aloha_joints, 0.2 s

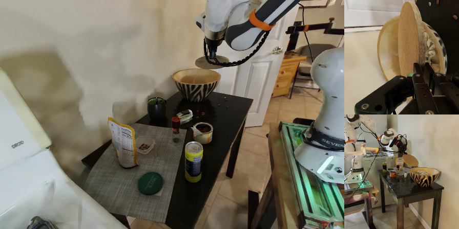R joints 106 29 -127 -147 -32 153 -8, 459 -258 319, 17 -69 -71, -18 68 -71, 10. Camera 286 591 508, 37 -77 -52, -91 -41 -4
[1.852, 0.499, -2.218, -2.565, -0.556, 2.667, -0.136, 0.12]

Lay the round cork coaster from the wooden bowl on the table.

[2.062, 0.667, -2.349, -2.737, -0.466, 2.675, -0.183, 0.00]
